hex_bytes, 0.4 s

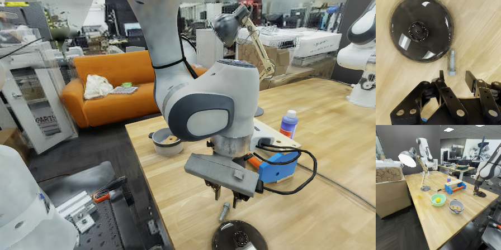R 80 411 331, 0 100 -1, -85 0 52, 44. Camera 451, -3 49 87, 100 5 0

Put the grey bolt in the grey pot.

7FD8048068008008007E2
